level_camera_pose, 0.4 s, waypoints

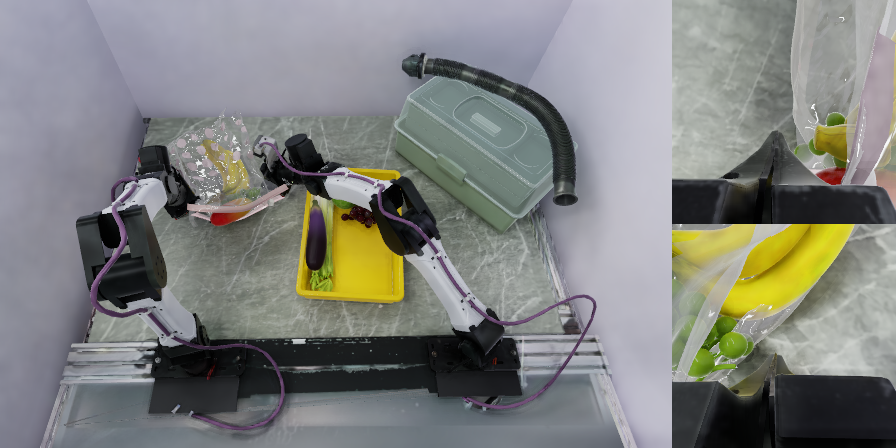R -184 907 660, -86 44 26, 29 0 96, 0. L -352 884 566, -6 86 50, 82 -24 51, 0. Camera 942, 1 86 51, 100 -1 0
R454727415414544526529500596000 L412721391494586550582476551000

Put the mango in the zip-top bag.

R454723409414544525529501596000 L412720387496585553583473548000
